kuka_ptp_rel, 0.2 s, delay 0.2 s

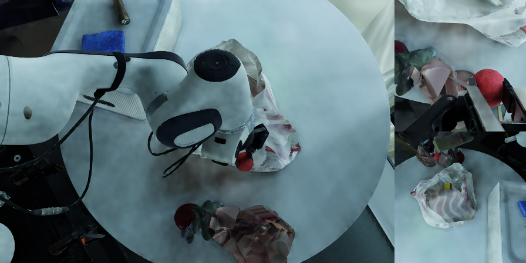R joints 20 30 -35 -102 -1 135 88, 665 -175 202, 7 -31 -95, 99 -10 11, 32. Camera 486 -264 1014, 15 24 -96, 85 -53 0

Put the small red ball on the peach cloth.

PTP_REL {A1 -3.58, A2 4.15, A3 2.23, A4 0.68, A5 2.15, A6 2.94, A7 -0.22}
GRIP(0.0)
